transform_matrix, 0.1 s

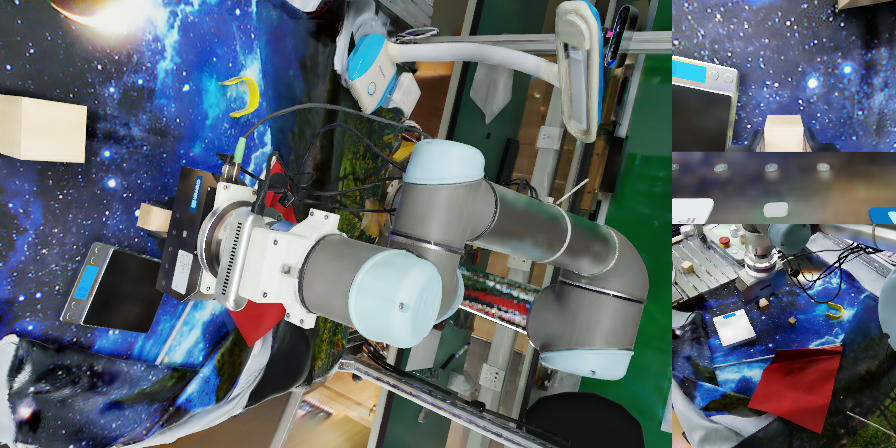R 646 41 55, 0 0 -100, -9 -100 0, 29. Camera 991 -53 581, -81 11 -58, -59 -17 79
matrix: 0.996 -0.087 0.003 0.646 -0.087 -0.996 0.000 0.041 0.003 0.000 -1.000 0.055; gripper: 0.029

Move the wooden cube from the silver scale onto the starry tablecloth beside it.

matrix: 0.996 -0.088 -0.003 0.645 -0.088 -0.996 0.000 0.035 -0.003 0.000 -1.000 0.046; gripper: 0.000
